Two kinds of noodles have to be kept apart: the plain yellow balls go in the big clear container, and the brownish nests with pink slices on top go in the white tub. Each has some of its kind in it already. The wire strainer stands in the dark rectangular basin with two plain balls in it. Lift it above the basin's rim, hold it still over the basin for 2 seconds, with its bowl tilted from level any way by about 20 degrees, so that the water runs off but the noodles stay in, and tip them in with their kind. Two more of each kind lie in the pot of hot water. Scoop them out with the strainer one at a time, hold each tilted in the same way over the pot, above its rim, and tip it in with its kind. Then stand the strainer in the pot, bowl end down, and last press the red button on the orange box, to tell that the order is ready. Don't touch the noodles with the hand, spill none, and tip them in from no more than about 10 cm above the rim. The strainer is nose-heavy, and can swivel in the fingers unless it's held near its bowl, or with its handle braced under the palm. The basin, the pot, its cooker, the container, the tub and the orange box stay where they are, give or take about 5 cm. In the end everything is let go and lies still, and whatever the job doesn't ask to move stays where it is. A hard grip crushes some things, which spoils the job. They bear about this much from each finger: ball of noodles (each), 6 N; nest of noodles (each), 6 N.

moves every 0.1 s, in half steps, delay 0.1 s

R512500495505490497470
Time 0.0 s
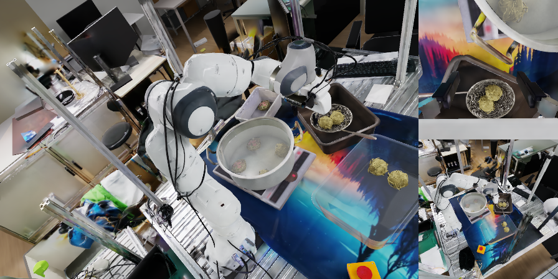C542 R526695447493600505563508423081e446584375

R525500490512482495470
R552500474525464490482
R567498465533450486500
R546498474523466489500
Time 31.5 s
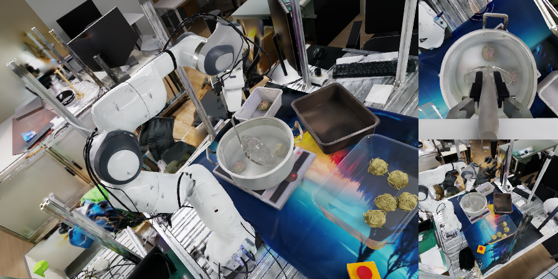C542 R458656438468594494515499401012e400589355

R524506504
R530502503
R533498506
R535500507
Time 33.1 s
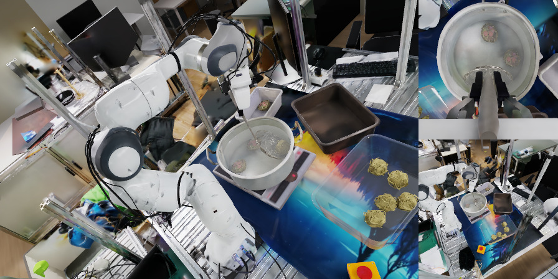C542 R465659440484599497516499401012e396592353

R425512487505502470490
R422502489506502468490
R419478488507502471490
R417462487505500470490e451578426
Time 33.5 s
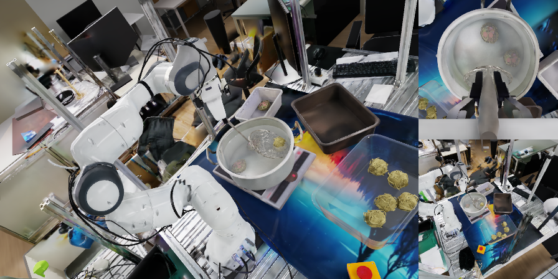C542 R449658437506600500515499401012e380606339

R419444486504500476490e470562439
R425436487503502478490
R435430490502502484490
R443430490501502486490
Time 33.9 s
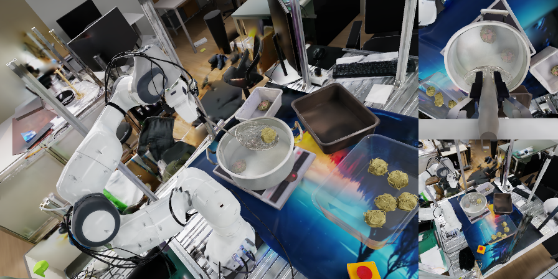C542 R433646435521598503515500401012e375617329

R458448494500502492490
R474464496
R492488498
R502496500
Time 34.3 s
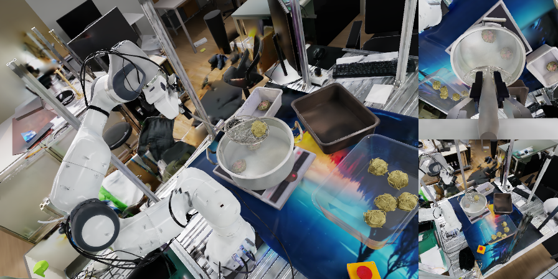C542 R426638434525597503515500401012e373619328

R504500501
hold
hold
hold
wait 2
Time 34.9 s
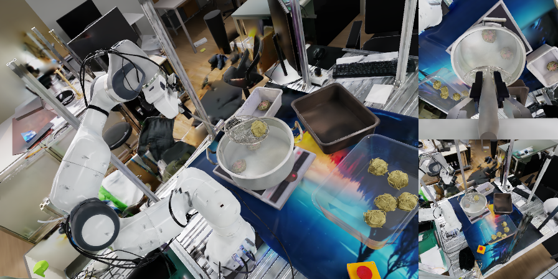C542 R426638434525597503514499401012e373619328

hold
hold
hold
hold
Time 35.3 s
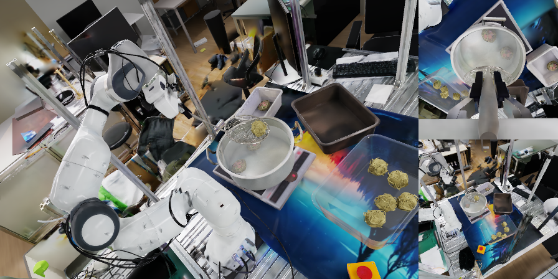C542 R426638434525597503514499401012e373619328

hold
hold
hold
hold
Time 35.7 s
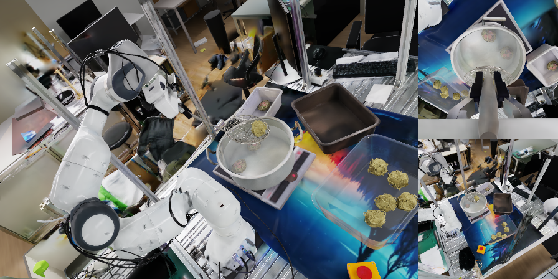C542 R426638434525597503514499401012e373619328

hold
hold
hold
hold
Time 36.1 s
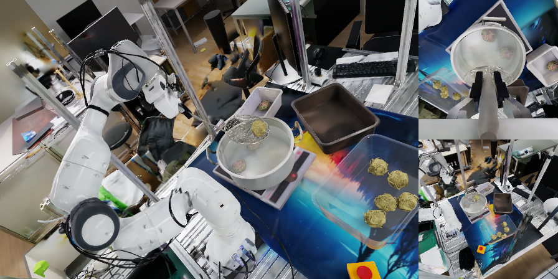C542 R426638434525597503514499401012e373619328

hold
hold
hold
hold
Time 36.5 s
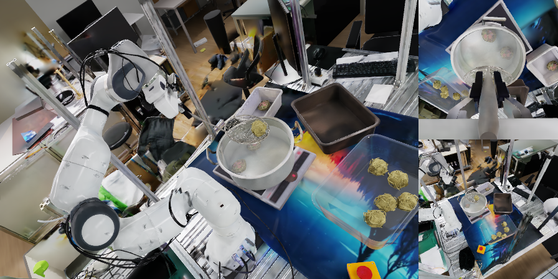C542 R426638434525597503514499401012e373619328

hold
hold
R513500489499500498490
R526500478
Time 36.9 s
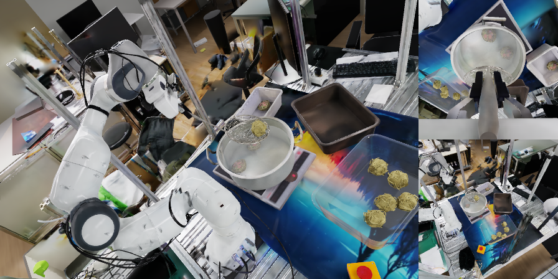C542 R427638433526597503514499401012e373619328

R557502453494502499490
R578504435492504500490
R596506423490506499490
R596506423490504499490
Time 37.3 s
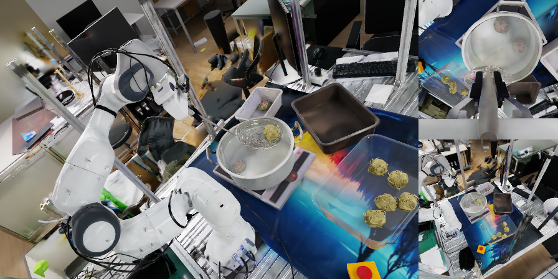C542 R442638422527596497511494401012e373620327

R594506423490504499490
R595506425490504499490
R597508427490504499490
R599510428488504499490
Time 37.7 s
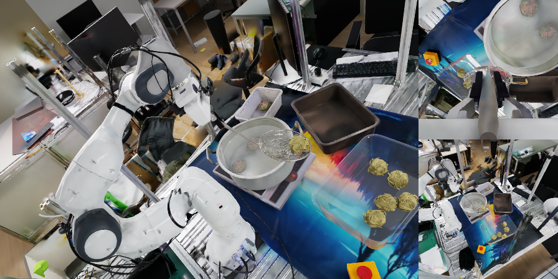C542 R461639406527595488507486401012e374619328

R598520432487504501490
R597530434489504503490
R596542438488504505490
R596546440488504505490
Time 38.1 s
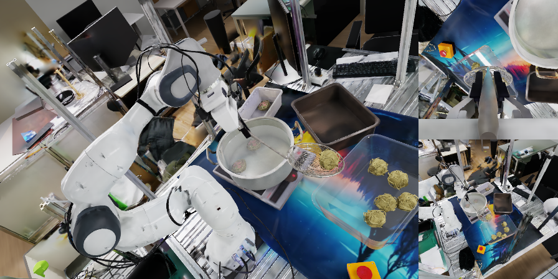C542 R481645391525595479503478403012e376613332

R597548444488504505490
R597548444488504505490
R594536462485502511490
R589524481482502516490
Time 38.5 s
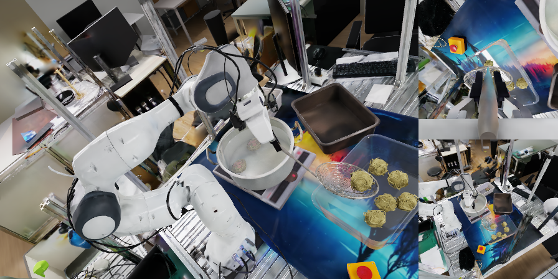C542 R500654379520593470502469405012e386601342

R587504524477502527490
R585492546473500534490
R581488564472500538490
R581488564472502538490
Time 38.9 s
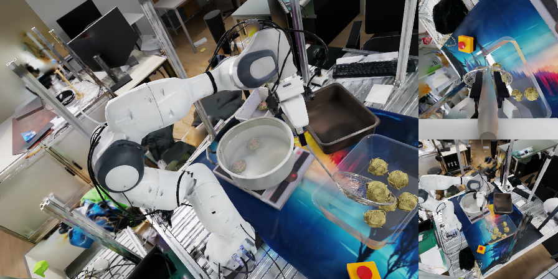C542 R518655387500588453511454412012e414586358

R574492558475502535490
R572496557475502533490
R570500557476500531490
R569502554476500531490
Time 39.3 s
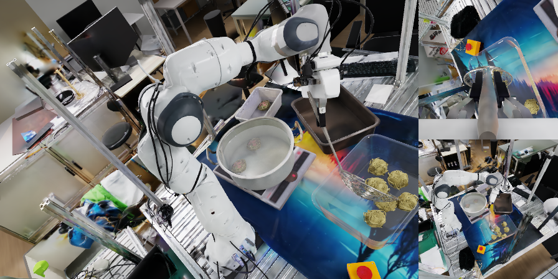C542 R533655398480577439523443421012e448586374

R567508554476500529490
R562510551479500528490
R544506540484500521490
R528502530490502514490
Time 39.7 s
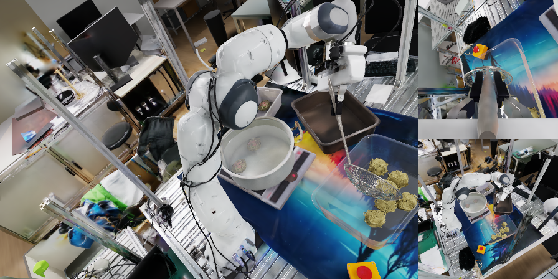C542 R546658407467563429534438429012e472596387

R507498512494500507490
R499498504
R496500501
R494502500
